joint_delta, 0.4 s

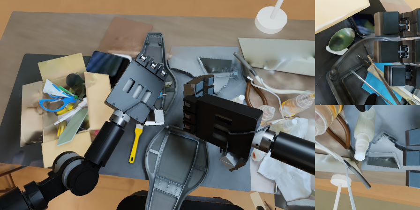R joints 136 -65 -138 -54 91 31 -113, 551 -90 87, 60 -54 -59, -74 -66 -15, 70, tips -110 -57 137, -128 -135 137, -102 -153 137, -78 -173 129. L joints -120 -69 -28 44 -84 35 -116, 603 140 45, 12 35 -93, 96 21 20, 5, tips -113 73 124, -96 96 121, -62 100 114, -39 116 106. Camera 387 39 613, 31 10 -95, 8 -99 -8

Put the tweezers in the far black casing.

R496501501501506496492499t501500500i500499500m500500500r500500500 L491482513448535509451517t501498502i498504506m490514510r490515510
